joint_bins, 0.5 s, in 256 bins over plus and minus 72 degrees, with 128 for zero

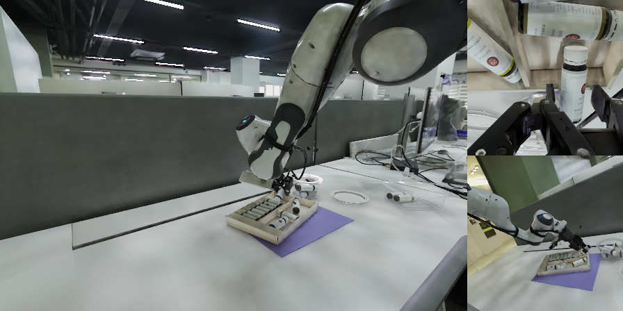R joints 30 66 -38 -84 -4 141 95, 721 -110 42, 8 -59 -81, 99 14 -1, 39. Camera 149 525 361, 80 -57 -21, -58 -81 -1

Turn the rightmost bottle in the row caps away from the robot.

128 129 127 128 129 128 127 120
